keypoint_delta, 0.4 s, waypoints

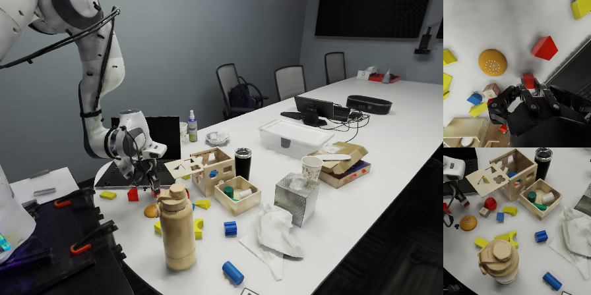R -279 600 830, 10 99 7, -57 0 82, 28. Camera 630, 0 44 90, 100 1 0

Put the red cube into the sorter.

R499500500483500524515500477
